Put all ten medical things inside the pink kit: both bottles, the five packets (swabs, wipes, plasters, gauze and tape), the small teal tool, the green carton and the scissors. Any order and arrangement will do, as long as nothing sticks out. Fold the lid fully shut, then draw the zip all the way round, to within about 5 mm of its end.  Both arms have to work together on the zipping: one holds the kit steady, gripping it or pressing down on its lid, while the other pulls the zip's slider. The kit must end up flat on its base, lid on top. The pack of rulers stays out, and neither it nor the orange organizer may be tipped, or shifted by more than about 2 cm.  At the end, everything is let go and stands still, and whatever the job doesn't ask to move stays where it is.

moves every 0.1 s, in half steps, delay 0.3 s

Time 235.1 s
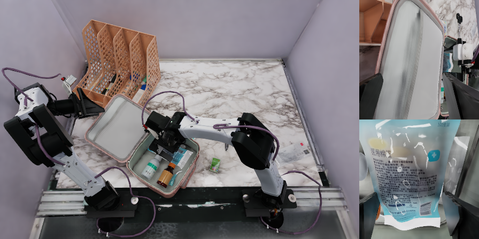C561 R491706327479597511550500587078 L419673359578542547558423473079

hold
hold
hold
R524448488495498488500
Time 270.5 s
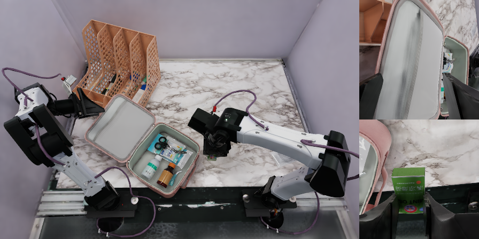C561 R528681318503597525600497499027 L419673359578542547558423473079

R351488548494370507490
R348490549496376509490
R359508548503404513490
R373526543506432518490
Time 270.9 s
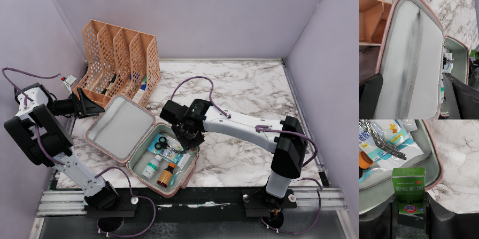C561 R506683325492598520583496556027 L419673359578542547558423473079

R423556525504464516490
R448572517504486516490
R476564506501496511490
R494556498499498504490
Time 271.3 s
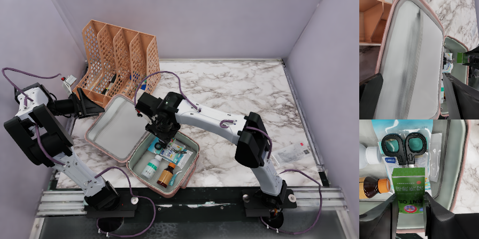C561 R486686332481597514553498585027 L419673359578542547558423473079

R494528498499498504490
R492512498498498506490
R492504500498498506517
R492504500498498506517
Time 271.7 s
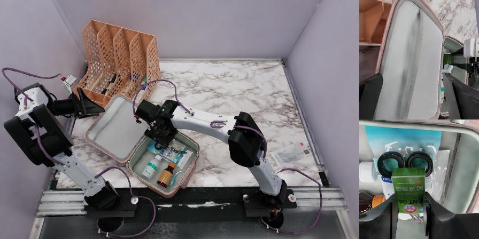C561 R485696332481597513550498587028 L419673359578542547558423473079

R492502500498498506516
R492502500498498506500
R492502500498498506500
R492502500498498506500
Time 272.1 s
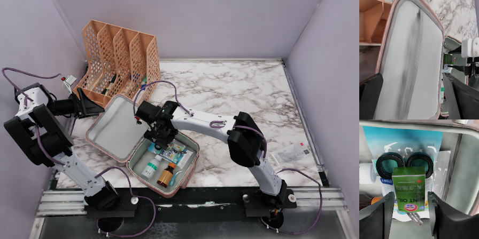C561 R485697332481597513550498587042 L419673359578542547558423473079

R492502500
R494500500
R496496501
hold
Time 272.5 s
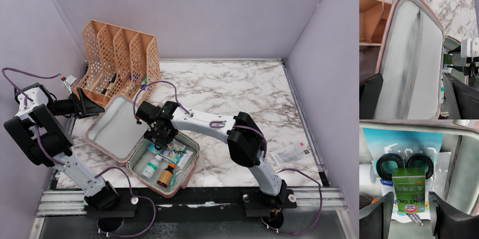C561 R484698332481597513550498587043 L419673359578542547558423473079

R500496500
R502496501
hold
R502496501
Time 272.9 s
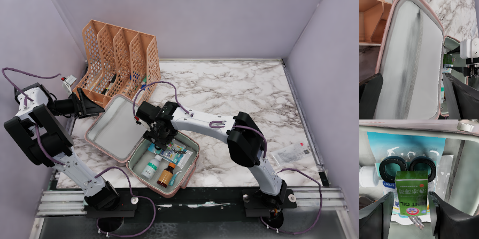C561 R484698332479597512550500587043 L419673359578542547558423473079

R500496500
R500496500
R502496501
R500496500
R500496500
R499494502
R499494502
R514460493497498495500 L494492484498502499500
R526424486493498488500 L490484468497504497500
R518404511500496500500 L476480467
R502396540507498514500 L462480473498500499500
R517434571511500520500 L466492487499498502500
R534458600515506523500 L479500494
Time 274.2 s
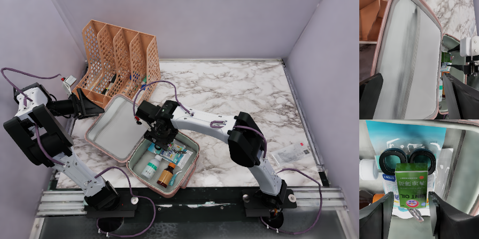C561 R485694332481598511549499587043 L419672358578542546557423473079

R538488599513510520500 L482506497
R532514583512510518500 L482506497
R512542547507506512500 L482508497
R499564518504502507500 L482508499
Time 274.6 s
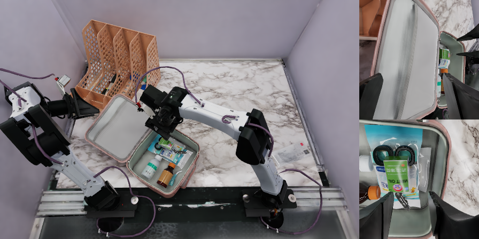C561 R488685341474595516550500587043 L416669356578541547557423472079

R494560500499500502500 L482508499
R497546497499500502500 L482508499
R494522500499500502500 L484510500
R497518497 L483510502
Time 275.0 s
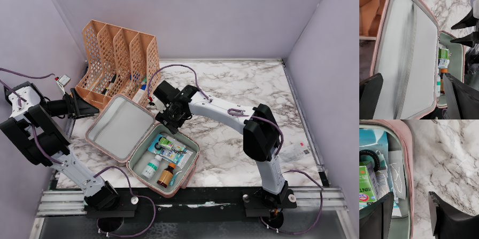C561 R494692348473594519554499584043 L416669356579541546557422472079

R497510497 L483510502
R496508499 L484510504
R496504499 L484508504
R494502500 L487508503
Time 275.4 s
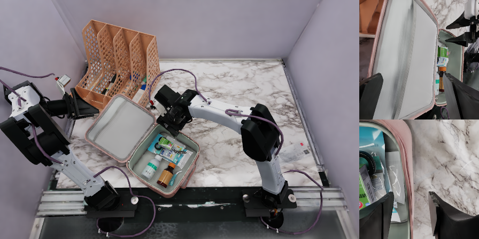C561 R494695347473595518554499584043 L416669356579541545556422473079

R494502500 L487508503
R494502500 L487508503
R496502499 L487508503
R496502499 L489508503
L489506503
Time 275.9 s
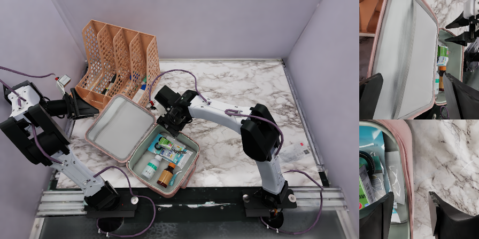C561 R494696347473595518554499584043 L416669355579542545557422473079

L489506503
L489506503
L489506503
L489506503
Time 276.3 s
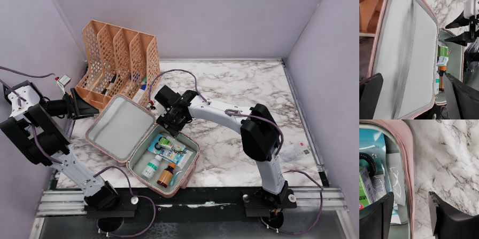C561 R494696347472594518554500584043 L416669355579542545557422473079

L489506503
L491506504
L489506503
L489506503
R500502500499500498460 L489506503
R501502498499500498460 L489506503
R500502500499500498469 L489506503
R502502501501500498494 L489506503
R502502501501500498494 L489506503
R502502501501500498494 L489506503
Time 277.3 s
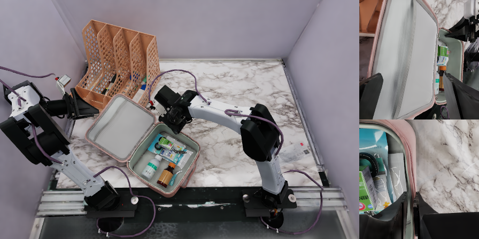C561 R493696347472594518554500584007 L416669355579542545557422473079

L489506503
L489506503
L489506503
L489506503
L489506503
L489506503
L489506503
L489506503
L489506503
L491506504
L489506503
L489506503
L489506503
R503502503498498499494 L491506504
R505502505498496499494 L489506503
R509502513 L489506503
R514502518498492499494 L489506503
R521502528498490499494 L489506503
R528502536498488499494 L489506503
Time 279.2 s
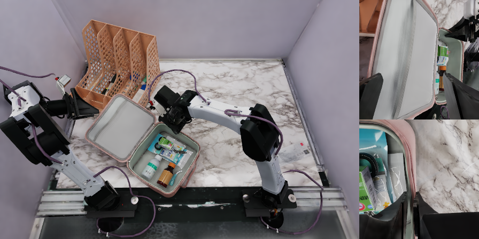C561 R493696347472594518554500584007 L416669355579542545557422473079

R537502549498488499494 L491506504
R543502557498490499494 L489506503
R546502562498490501494 L489506503
R547502564498492501494 L489506503
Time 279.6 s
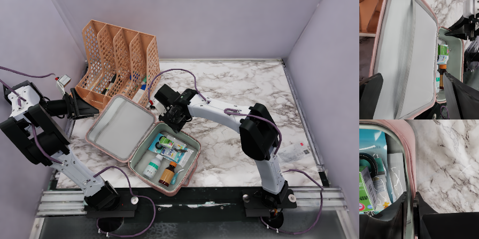C561 R494696349473595517552500586007 L416669355579542545557422473079

R545504564498492501494 L489506503
R545504564498492501494 L489506503
R542502561497492503494 L489506503
R540504560495494503494 L489506503
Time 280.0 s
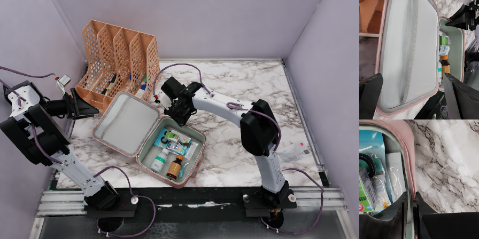C561 R500696357473595516549499587007 L416669355579542545557422473079

R539504558497494503494 L489506503
R535502555497496503494 L491506504
R531504546497498505494 L489506503
R529502541497498505494 L489506503
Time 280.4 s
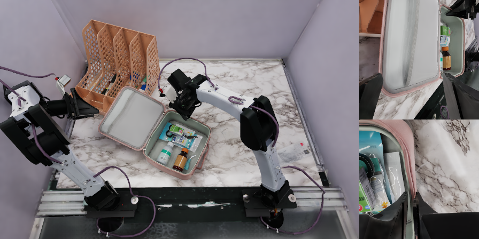C561 R505696365474595516547498588007 L416669355579542545557422473079

R522502533498500506494 L489506503
R518502527498500506494 L489506503
R513502520498500506494 L489506503
R509502519498500506494 L489506503
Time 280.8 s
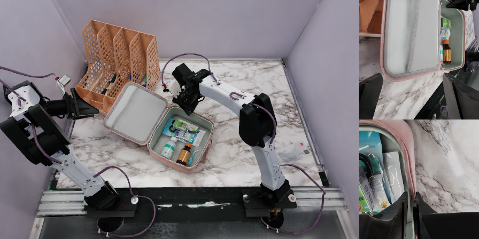C561 R508696371474595516547498588007 L416669355579542545557422473079

R510502517498500506494 L489506503
R510502517498500506494 L489506503
R510502515498502506494 L489506503
R510502515498502506494 L489506503
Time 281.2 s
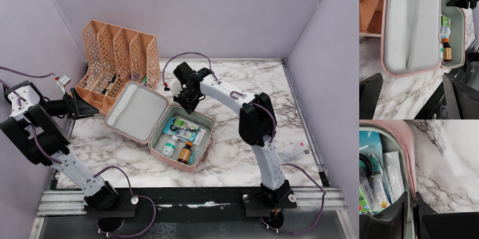C561 R508696372474595516547498588007 L416669355579542545557422473079

R509502515498502506494 L489506503
R503502511498500506494 L489506503
R497502503498500506494 L489506503
R490502497498498506494 L489506503
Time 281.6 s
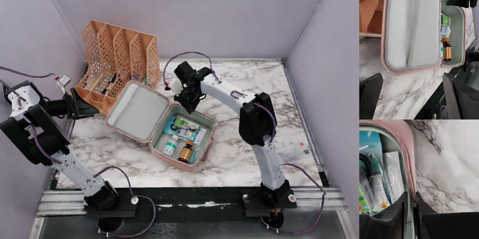C561 R510696373474595516547498588007 L416669355579542545557422473079

R487502494 L489506503
R487502494 L489506503
R489502495 L489506503
R489502495 L491506504
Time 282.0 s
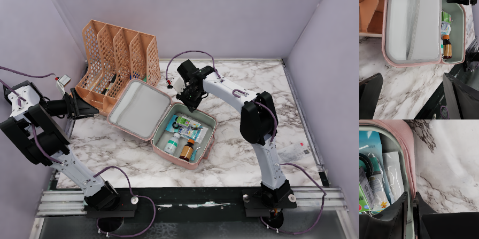C561 R511696375473595516548499588007 L416669355579542545557422473079

R489502495 L489506503
R489502495 L489506503
R489502495 L489506503
R489502495499498504530 L489506503
R491502496499498504530 L489506503
R495502497499500502526 L489506503
R512500501502504492500 L489506503
R520498503503504488500 L489506503
R521498506504504486500 L489506503
R520498503503504488500 L489506503
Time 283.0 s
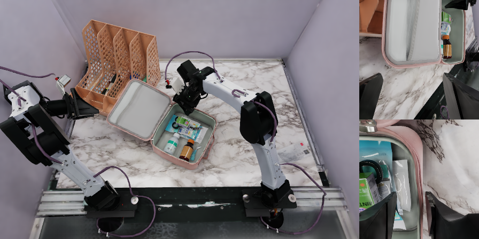C561 R508697374466593513546504589035 L416669355579542545557422473079

R530456489496506484500 L489506503
R536412474490508483500 L491506504
R551394487494524490508 L489506503
R566398499502538499508 L489506503
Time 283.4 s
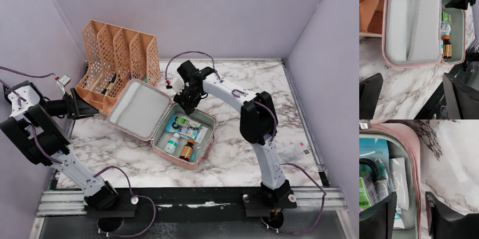C561 R509697374468594514547502588035 L416669355579542545557422473079

R611438486499554498518 L489506503
R647446483499566498512 L489506503
R670448477499572496520 L489506503
R669448480503572497512 L489506503
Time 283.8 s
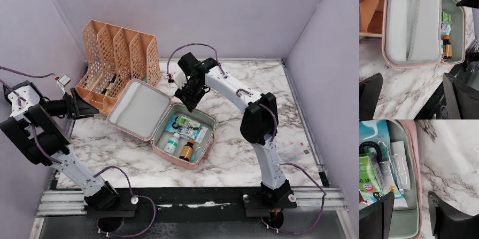C561 R514687373474596514554502584044 L416669355579542545557422473079

R661456478503568497520 L489506503
R658464473501564496512 L489506503
R643470476501558496517 L489506503
R632472477499552496510 L489506503
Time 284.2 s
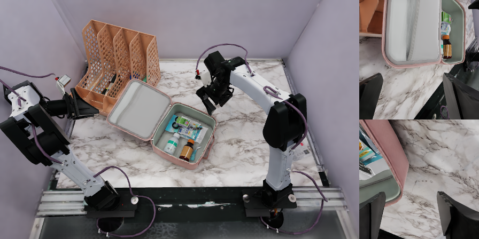C561 R540683368485598515579503562066 L416669355579542545557422473079

R598474482501540496510 L489506503
R571478483502528499500 L489506503
R540482484502516499500 L489506503
R519482484502508499500 L489506503
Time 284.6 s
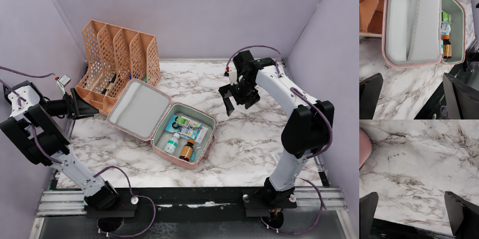C561 R562681365492598517593501537085 L416669355579542545557422473079

R511480490504504499500 L489506503
R509482490 L489506503
R509482490 L489506503
R507482489 L489506503
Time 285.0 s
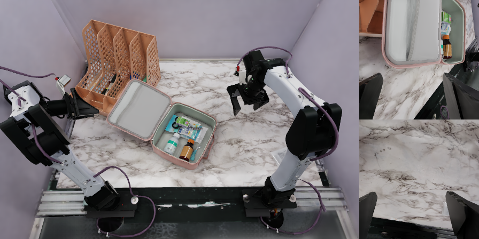C561 R568681365494598517596501529088 L416669355579542545557422473079

R506482493 L489506503
R505488495 L489506503
R505498497 L491506504
R504504499 L489506503
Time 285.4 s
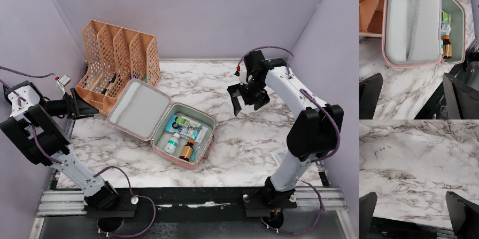C561 R568680364494598517596500529088 L416669355579542545557422473079

R502506499 L489506503
R500504500 L489506503
R498504499 L489506503
R498504501 L489506503
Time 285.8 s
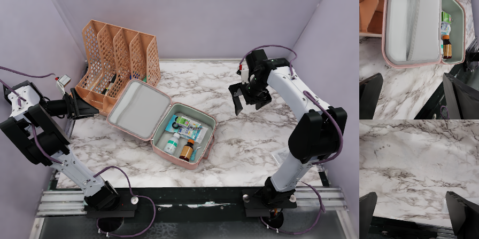C561 R569678363495598519596500528088 L416669355579542545557422473079

R498504501 L491506504
L489506503
L489506503
L489506503
L489506503
L509526527507484504500
L528544549514470508500
L553552551511474507500
L581526544504486499500
L606484536499504504500
L625468519494514507500
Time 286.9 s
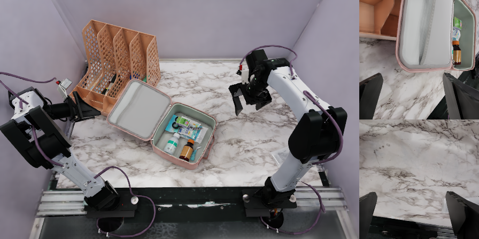C561 R569678363495598519596500528088 L415677357573544553562425477079

L630434487489516520500
L622410462486514529500
L615384450490512539495
L616376444493510544495
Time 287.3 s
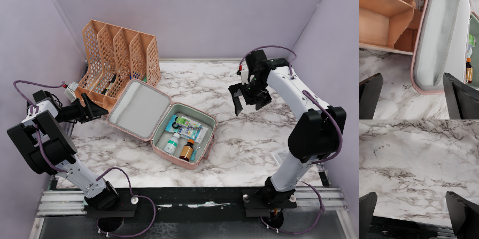C561 R569678363495598518596500528088 L419683363567546559566428481079

L619380442494506548492
L620388439493502550500
L621400433495498550493
L618410428496494553500
